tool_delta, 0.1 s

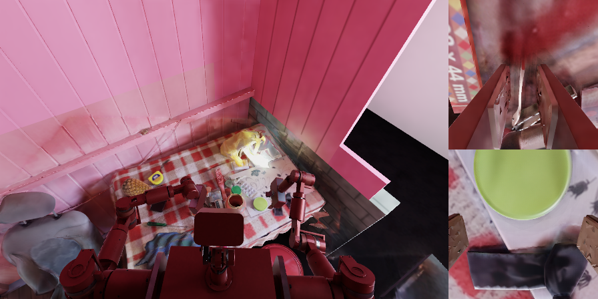R 263 1164 561, -24 97 2, 7 0 100, 74. L -111 1203 534, 25 97 -5, 21 0 98, 16. Camera 1224, 0 78 63, 100 0 0

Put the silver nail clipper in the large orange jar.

R500500500500500500501 L500500500500500500496
